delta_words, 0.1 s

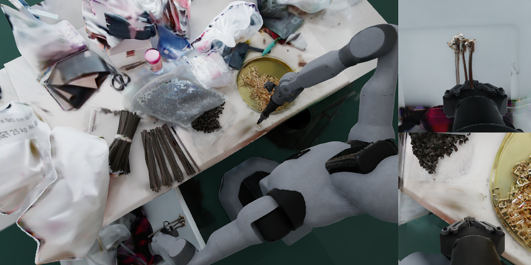R 314 1197 336, -29 88 -36, 56 47 68, 2. L -196 1554 -276, 0 100 0, 47 0 -88, 8. Camera 1218, 0 97 23, 100 0 0

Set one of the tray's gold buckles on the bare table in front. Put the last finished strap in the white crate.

R right 0 tipaway 0 close 2 L right 0 tipaway 0 close 8
